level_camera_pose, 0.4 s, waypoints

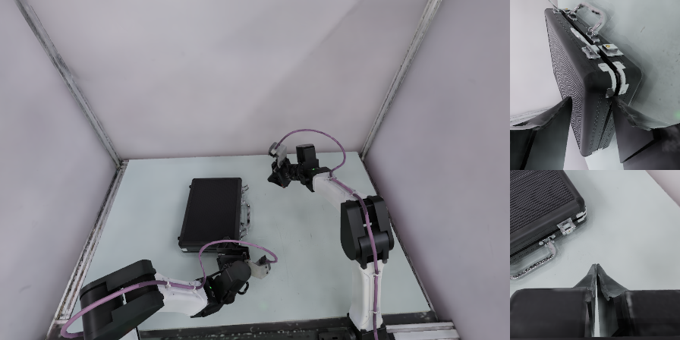R 62 744 609, -76 48 45, 51 1 86, 0. L -83 802 363, 15 38 91, 15 90 -40, 46. Camera 869, 0 75 66, 100 0 0
R516686402424548545551501586000 L479700341515538591515590460046

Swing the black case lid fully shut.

R516686402424548544551500586000 L480697343514535593517591463046
